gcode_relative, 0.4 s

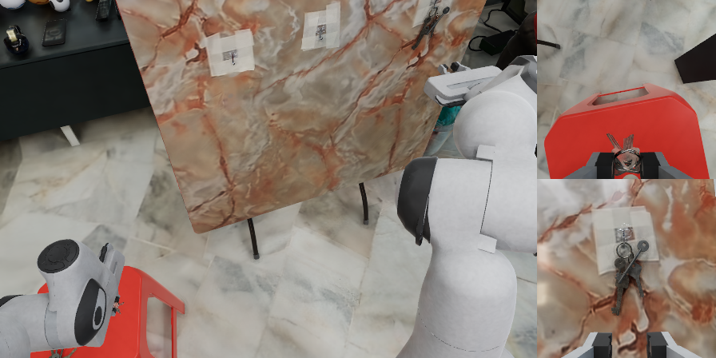R 621 -643 389, 100 1 -5, 1 -100 -8, 24. L 392 288 135, 0 -1 -100, -93 36 -1, 17. Camera 10 38 1061, 54 -18 -83, -32 -95 0

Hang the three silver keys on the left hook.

T1 G91 G1 X0.0 Y0.1 Z-0.2 A0.0 B0.0 C0.0 S26.1
T2 G91 G1 X17.7 Y-31.7 Z34.9 A0.6 B0.0 C10.3 S15.7
